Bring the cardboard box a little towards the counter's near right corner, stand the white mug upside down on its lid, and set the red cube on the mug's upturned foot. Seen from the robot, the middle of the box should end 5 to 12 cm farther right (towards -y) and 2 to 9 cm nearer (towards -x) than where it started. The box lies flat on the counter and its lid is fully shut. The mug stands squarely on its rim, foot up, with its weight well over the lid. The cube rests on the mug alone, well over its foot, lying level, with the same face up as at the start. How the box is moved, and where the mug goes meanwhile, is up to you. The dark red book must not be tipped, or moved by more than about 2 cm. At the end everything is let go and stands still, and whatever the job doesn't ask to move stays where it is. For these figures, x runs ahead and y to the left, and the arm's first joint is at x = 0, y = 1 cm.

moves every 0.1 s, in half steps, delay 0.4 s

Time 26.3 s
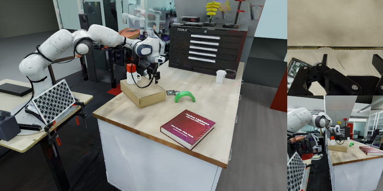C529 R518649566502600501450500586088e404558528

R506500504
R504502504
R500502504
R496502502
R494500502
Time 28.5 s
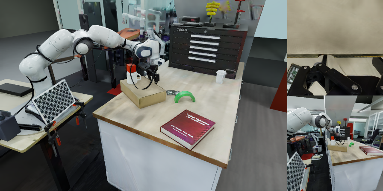C529 R515651563500600500451500587088e404556527

R417496459496492506500
R417496459497492508500
R419494459497492508500
R421494459496494506500
R423494461496494506500
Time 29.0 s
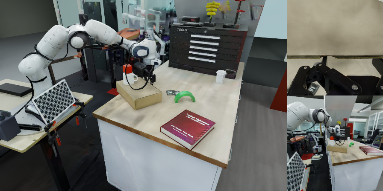C529 R505650557496600497450500586088e399546524

R432494467496494506500
R442494474498494504500
R455494483500494502500
R463496488
R474494496
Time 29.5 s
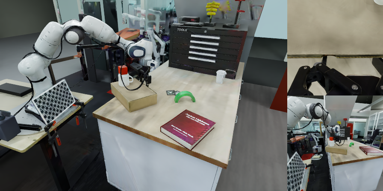C529 R497650551491599495449500586088e396541522

R482490501
R497476510
R511462519
R524434526
R532412534
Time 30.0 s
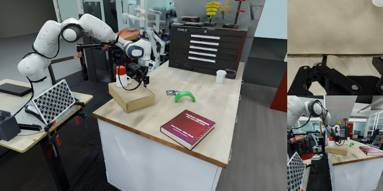C529 R495650549490599494449500586088e394538521

R535402538
R534402536
R526424528
R522448523
R515476517
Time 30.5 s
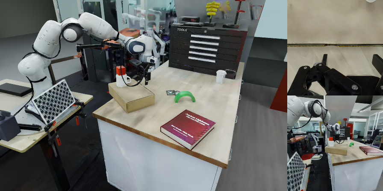C529 R499637552491599494449501586088e394539523

R511496513
R507504512
R505506510
R503504510
R503500510
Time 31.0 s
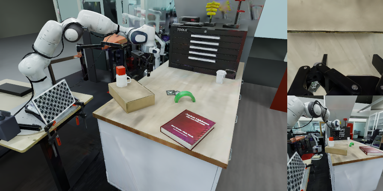C529 R501627554491599494449501586088e394539524

R503500508
R502500504
hold
R500500496
R500500494
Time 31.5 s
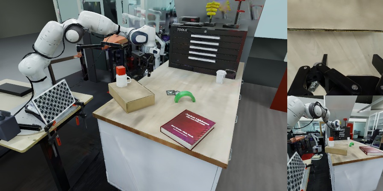C529 R502628556491599494447500585088e395540524

R500500496
hold
hold
hold
hold
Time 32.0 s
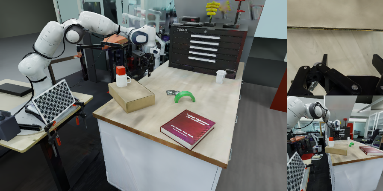C529 R502628556490599495447499585088e395541524

hold
hold
hold
hold
hold
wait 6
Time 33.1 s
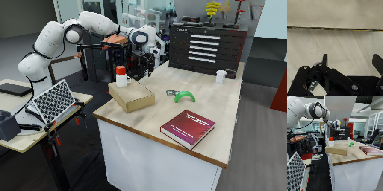C529 R502628556491599495447499585088e395541524

hold
hold
hold
hold
hold
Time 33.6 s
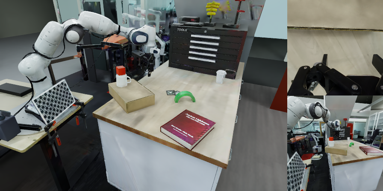C529 R502628556491599495447499585088e395541524

done
